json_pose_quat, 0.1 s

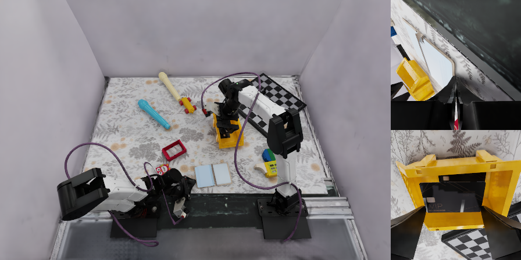R 369 -103 93, -2 26 -97, 100 5 0, 85. L 111 63 11, 11 -73 -67, -9 66 -74, 0. Camera -195 54 953, 53 0 -85, -1 -100 -1
{"right": {"position": [0.369, -0.103, 0.093], "rotation": [0.094, -0.682, -0.720, -0.088], "gripper": 0.085}, "left": {"position": [0.111, 0.063, 0.011], "rotation": [0.032, -0.063, 0.912, -0.405], "gripper": 0.000}}

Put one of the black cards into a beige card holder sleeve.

{"right": {"position": [0.342, -0.109, 0.110], "rotation": [0.098, -0.679, -0.723, -0.084], "gripper": 0.077}, "left": {"position": [0.111, 0.064, 0.009], "rotation": [0.029, -0.063, 0.913, -0.402]}}
